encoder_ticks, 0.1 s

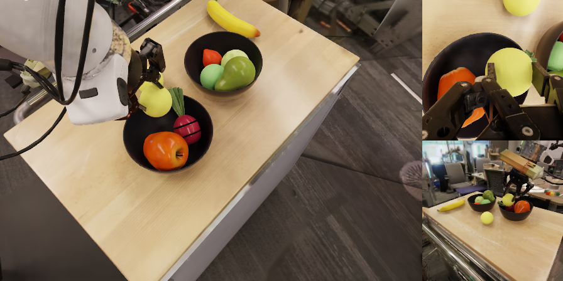R joints -21 26 -2 -89 18 102 -33, 604 -174 121, -8 34 -94, -4 94 35, 44. Camera 891 -336 557, -30 34 -89, 75 66 0
1805,2348,2027,1035,2255,3210,1678,44

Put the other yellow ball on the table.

1806,2357,2023,1056,2245,3187,1693,3
